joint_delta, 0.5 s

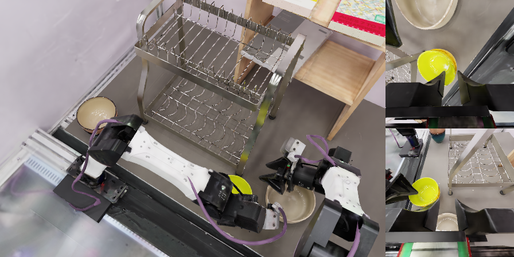R joints 2 91 54 -50 -71 -86, 256 -143 128, -3 95 -31, 100 2 -4, 42. L joints -82 117 92 -46 -23 -8, 121 -113 84, 42 -24 -87, -87 -39 -31, 31. Camera -165 -161 984, 43 27 -86, 53 -85 0

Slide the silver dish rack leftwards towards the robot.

R602451405852537809501 L452405521393502496505
